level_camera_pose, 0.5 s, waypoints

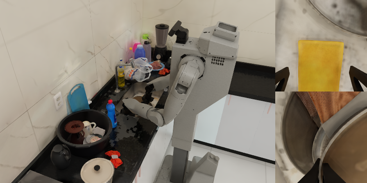R 88 1422 1849, -10 99 7, -87 -12 47, 4. L -85 1451 1704, 4 96 26, 99 -1 -13, 89. Camera 1504, 0 56 83, 100 0 0
R522856712490599507413488547004 L479863676504596526599499487089

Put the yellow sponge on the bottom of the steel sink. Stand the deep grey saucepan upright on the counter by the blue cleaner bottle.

R522855712490599506412488547000 L473838673504597523598501479090
